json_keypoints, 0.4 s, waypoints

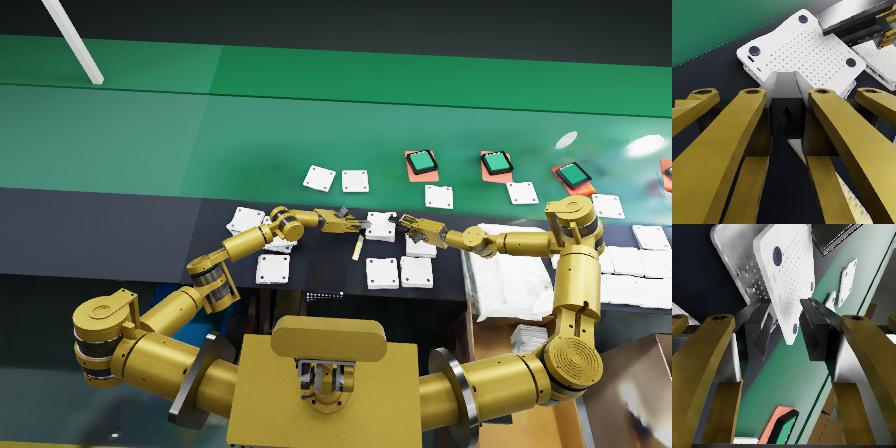R 604 -200 35, 53 63 -57, 26 51 82, 23. L 595 -99 29, 33 -74 -58, -76 -58 31, 0. Camera -155 -5 1277, 51 1 -86, 5 -100 2
{"right": {"points": [540.3, -275.7, 103.4, 598.0, -211.1, 17.6, 609.4, -188.7, 53.1]}, "left": {"points": [556.1, -9.9, 99.2, 587.8, -104.8, 32.2, 602.9, -93.2, 26.0]}}

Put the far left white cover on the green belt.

{"right": {"points": [541.4, -272.4, 103.5, 601.8, -200.8, 27.9, 606.9, -190.5, 44.3]}, "left": {"points": [554.9, -10.1, 98.8, 587.3, -104.3, 31.2, 602.4, -92.6, 25.1]}}
